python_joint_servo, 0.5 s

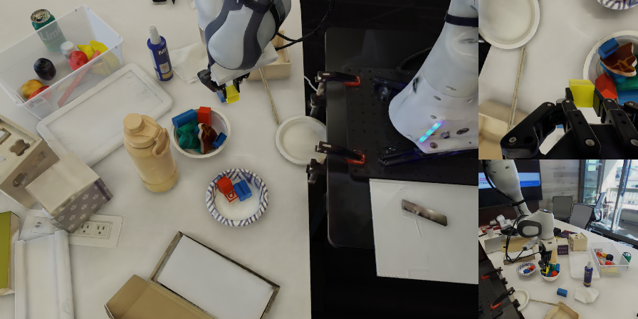R joints 8 25 -13 -143 21 161 33, 428 -66 159, -8 4 -100, 85 52 -5, 29. Camera 364 511 921, 3 -46 -89, -100 -8 0
arm.servo_j([0.131, 0.429, -0.235, -2.494, 0.359, 2.814, 0.582])
arm.gripper.move(0.029)

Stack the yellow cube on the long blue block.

arm.servo_j([-0.181, 0.677, -0.145, -2.230, 0.423, 2.831, 0.322])
arm.gripper.move(0.000)
